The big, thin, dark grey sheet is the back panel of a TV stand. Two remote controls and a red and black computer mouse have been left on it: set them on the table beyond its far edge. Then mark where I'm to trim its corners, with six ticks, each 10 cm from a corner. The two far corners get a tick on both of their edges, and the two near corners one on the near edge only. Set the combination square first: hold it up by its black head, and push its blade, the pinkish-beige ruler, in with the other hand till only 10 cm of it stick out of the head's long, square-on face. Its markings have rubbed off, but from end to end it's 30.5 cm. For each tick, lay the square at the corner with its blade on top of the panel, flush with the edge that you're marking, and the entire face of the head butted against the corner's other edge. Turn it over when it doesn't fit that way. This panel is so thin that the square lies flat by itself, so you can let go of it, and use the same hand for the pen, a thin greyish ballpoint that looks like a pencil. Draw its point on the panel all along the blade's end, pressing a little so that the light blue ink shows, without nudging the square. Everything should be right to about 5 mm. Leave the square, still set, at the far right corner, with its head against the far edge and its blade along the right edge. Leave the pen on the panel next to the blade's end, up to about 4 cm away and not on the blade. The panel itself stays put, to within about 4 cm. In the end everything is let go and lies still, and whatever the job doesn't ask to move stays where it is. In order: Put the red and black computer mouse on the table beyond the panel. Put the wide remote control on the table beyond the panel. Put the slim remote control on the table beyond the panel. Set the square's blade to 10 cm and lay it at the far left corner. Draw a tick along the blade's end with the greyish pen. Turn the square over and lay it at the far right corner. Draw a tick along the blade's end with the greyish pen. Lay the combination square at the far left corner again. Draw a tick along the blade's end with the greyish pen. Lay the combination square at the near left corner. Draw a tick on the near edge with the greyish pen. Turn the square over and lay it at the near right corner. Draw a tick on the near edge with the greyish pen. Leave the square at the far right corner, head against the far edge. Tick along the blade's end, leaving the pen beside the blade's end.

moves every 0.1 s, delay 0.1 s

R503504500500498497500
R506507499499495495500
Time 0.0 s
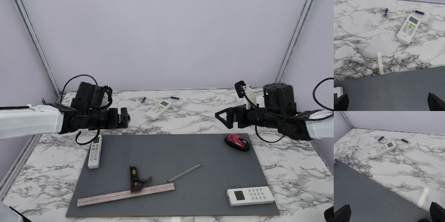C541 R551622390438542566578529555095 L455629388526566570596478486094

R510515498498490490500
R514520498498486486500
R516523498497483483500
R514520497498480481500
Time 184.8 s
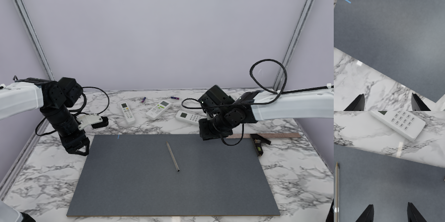C541 R534640382479582553597509523040 L431634359515598510554501416055

R480526498510504497500
R478523499511504498500
R477518503513504499500
R470515504516504500500
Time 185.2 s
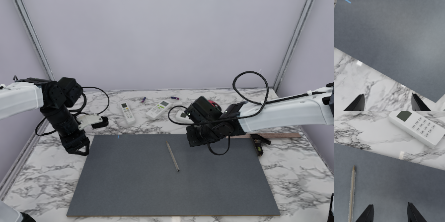C541 R523643380477576561596507527040 L431634359515598510554501416055

R474513504513504500500
R472509506515504502500
R476506508515504502500
R476506508515504502500
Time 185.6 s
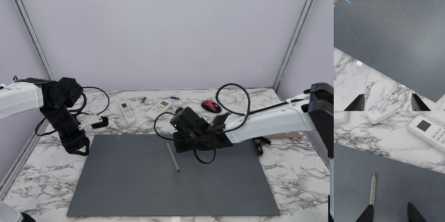C541 R512644379473569568595506531040 L431634359515598510554501416055

R479508506513504502500
R488509505510504500500
R495513506509505500500
R498517507508505500500
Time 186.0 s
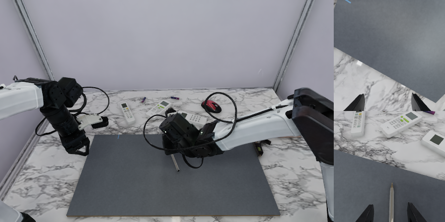C541 R502642379469559575594507533040 L431634359515598510554501416055

R499520506507504499500
R503523504505504498500
R507523503503504496500
R510523503502505496500
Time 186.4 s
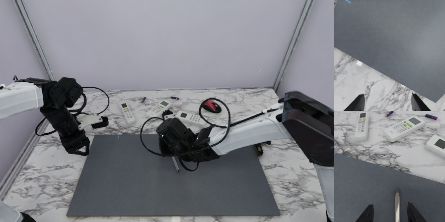C541 R500644380468555577594507534040 L431634359515598510554501416055

R512525502501505495500
R512526502500505495500
R512525501500504495500
R512523501500504495500
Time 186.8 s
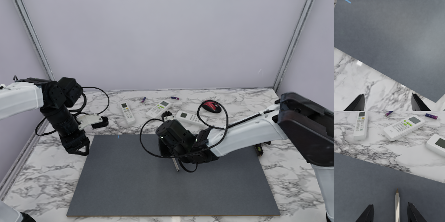C541 R500646380469556577594506533040 L431634359515598510554501416055

R511521501500504496500
R511520501500504496500
R511520501500504496500
R511520501500504496500
R511520501500504496500
R511519501500504496500
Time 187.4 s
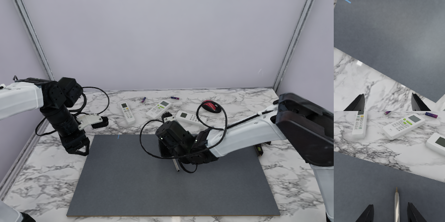C541 R500648380471556577594504533040 L431634359515598510554501416055

R510513500500503497500
R508507500
R506504499
R504503499
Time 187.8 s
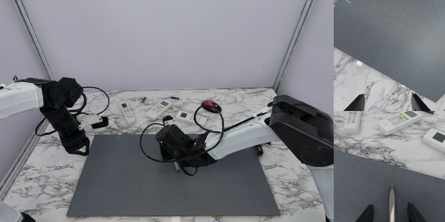C541 R502650380474556578595502531040 L431634359515598510554501416055

R502502500
hold
hold
hold
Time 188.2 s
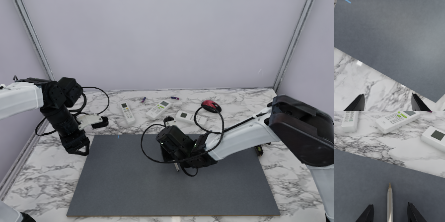C541 R503651380474556578595502530040 L431634359515598510554501416055

R500503499500501501500
R500507498
R500511498500502501500
R500515497
R499516497500502499500
R499513497
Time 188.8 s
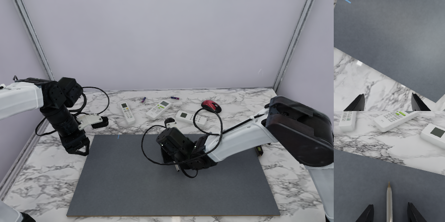C541 R503653380475556579596503528040 L431634359515598510554501416055

R499510497
R498508499
R498508499
R498508499
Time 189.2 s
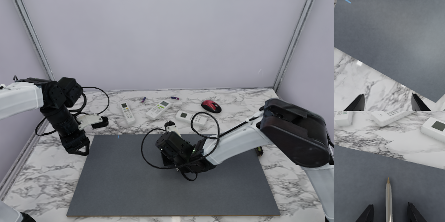C541 R503656380476556579596502527040 L431634359515598510554501416055

R499509498
R499508498
R499506498
R499505498
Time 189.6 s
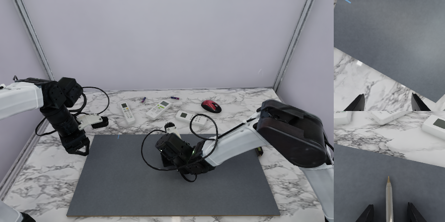C541 R503658380476556579596503527040 L431634359515598510554501416055

R499504498
R499504498
R500504498
R500503499
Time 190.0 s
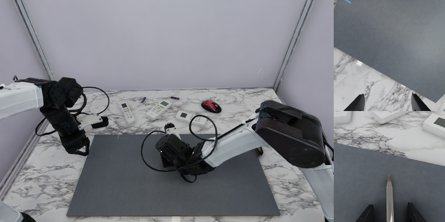C541 R503659379476556579596502527040 L431634359515598510554501416055

hold
hold
hold
R500500500500501500460
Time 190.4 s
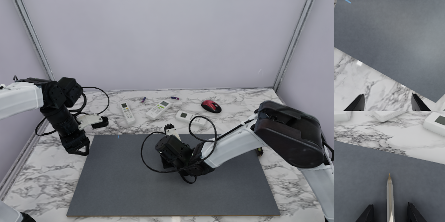C541 R503659379476556579596502528040 L431634359515598510554501416055

R500499500500501500460
R500494500500500500477
R499488500500500500494
R508480503497502501494
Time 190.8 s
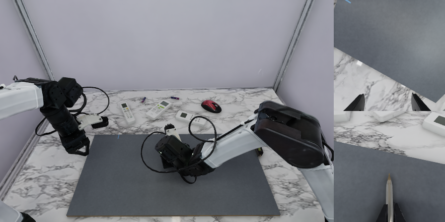C541 R503659379477556579596502527007 L432634359515598510554501416055

R516472507495504501494
R530471510490507501494
R539469511486509503494
R540473513486509504494
R544479511484509504494
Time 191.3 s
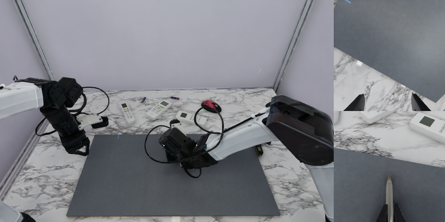C541 R511653382483562577598504518007 L432634359515598510554501416055

R545487506482508503494
R541491502481507503494
R543489503481508503494
R544486503480508504494
